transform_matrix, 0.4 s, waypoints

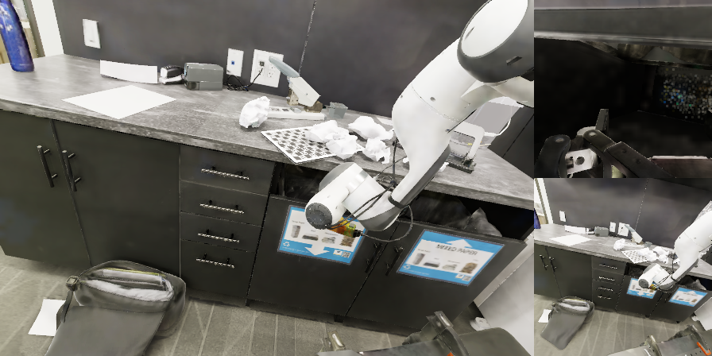R 706 -138 -124, 71 -65 -26, 64 75 -14, 88. Camera 28 361 347, 81 -25 -53, -19 -97 17
matrix: -0.286 0.640 0.713 0.706 0.063 0.755 -0.653 -0.138 -0.956 -0.142 -0.256 -0.124; gripper: 0.088

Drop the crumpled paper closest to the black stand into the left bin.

matrix: -0.507 0.689 0.518 0.583 0.278 0.699 -0.659 -0.160 -0.816 -0.190 -0.546 -0.062
